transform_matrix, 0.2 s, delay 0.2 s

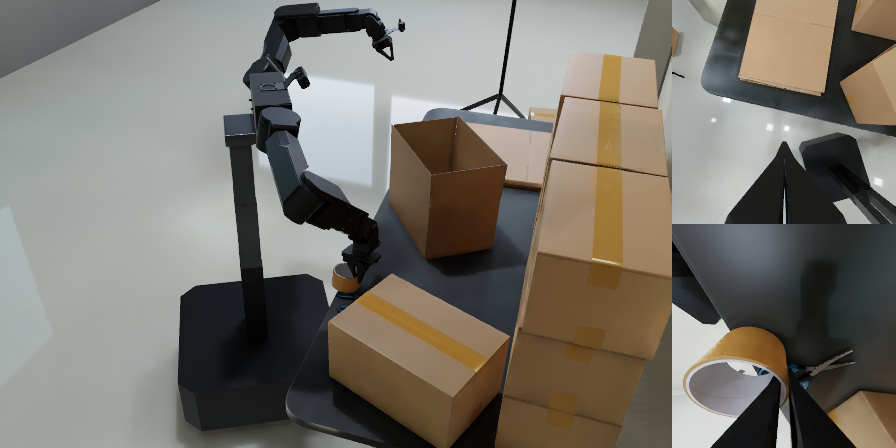R 310 -450 45, -11 -13 -99, 77 -64 1, 8. L 600 398 405, 48 -12 -87, -25 -97 0, 0. Base. Camera -20 -1955 1297, 14 81 -56, 99 -17 0
right matrix: 0.634 0.766 -0.106 0.310 0.754 -0.643 -0.135 -0.450 -0.172 0.005 -0.985 0.045; gripper: 0.008
left matrix: 0.837 -0.255 0.484 0.600 -0.222 -0.967 -0.124 0.398 0.500 -0.004 -0.866 0.405; gripper: 0.000
base: 0.000 0.000 0.000

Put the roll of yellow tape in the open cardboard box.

right matrix: 0.605 0.783 -0.144 0.300 0.770 -0.622 -0.143 -0.450 -0.202 -0.024 -0.979 0.059; gripper: 0.000
left matrix: 0.836 -0.255 0.485 0.601 -0.222 -0.967 -0.125 0.398 0.501 -0.003 -0.865 0.405
